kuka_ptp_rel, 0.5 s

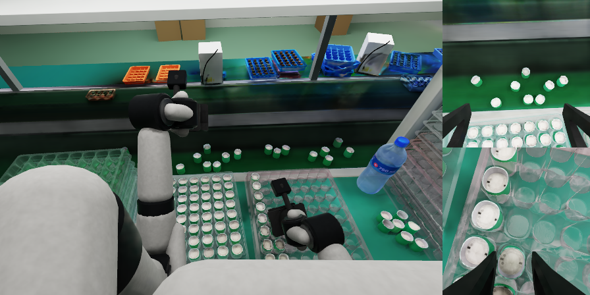R joints 37 18 -18 -141 -9 65 -2, 385 -92 51, 56 16 -82, 28 -96 1, 34. L joints 3 1 0 -142 19 90 19, 546 173 296, 75 0 -66, 0 -100 0, 89. Torso joints 704. Base. Camera 66 60 673, 70 2 -71, 1 -100 -2

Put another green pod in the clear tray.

R: PTP_REL {A1 -11.69, A2 -9.15, A3 -3.38, A4 6.57, A5 0.23, A6 7.81, A7 1.61}
R: GRIP(33.2)
